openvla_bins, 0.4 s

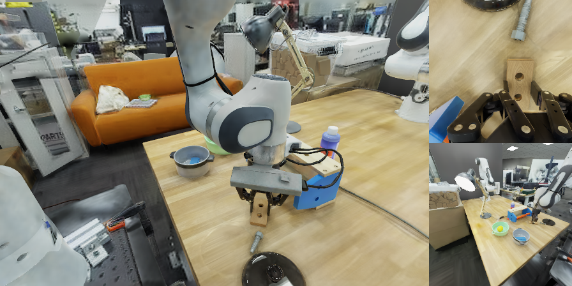R 122 175 567, 5 87 49, -96 -10 27, 40. Camera 451, -5 -87 -49

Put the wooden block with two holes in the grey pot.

125 119 122 128 128 128 0
